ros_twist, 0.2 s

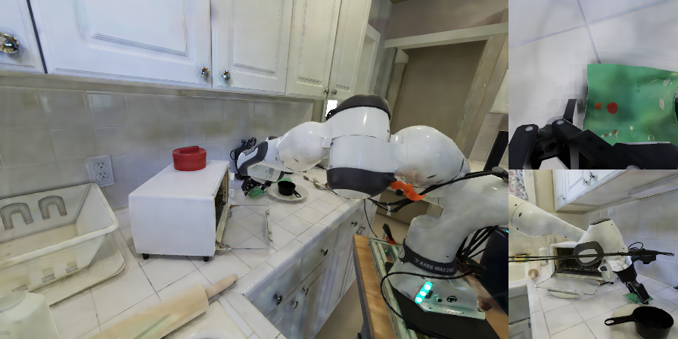R 624 -263 8, 36 -33 -87, -69 -73 -1, 88. Camera 333 632 447, 29 -90 -32, -94 -32 5

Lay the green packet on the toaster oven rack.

twist: {linear: {x: 0.002, y: -0.002, z: -0.001}, angular: {x: 0.00, y: -0.01, z: 0.00}}
gripper: {position: 0.088}
